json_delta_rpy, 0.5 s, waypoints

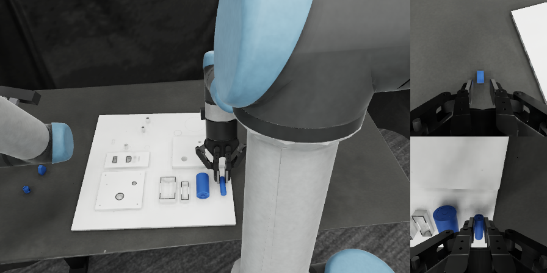R 358 -114 41, -42 3 -90, -7 -100 0, 13. L 527 339 58, 39 -16 -91, -36 -93 1, 26. Camera -130 2 726, 67 -10 -74, -15 -99 0

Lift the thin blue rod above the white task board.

{"right": {"position": {"x": 1.3, "y": 0.0, "z": 32.3}, "rotation": {"roll": 0.1, "pitch": -0.3, "yaw": 0.1}, "grip": 0.00}, "left": {"position": {"x": 0.2, "y": -0.1, "z": 0.4}, "rotation": {"roll": 0.1, "pitch": 0.2, "yaw": 0.2}}}
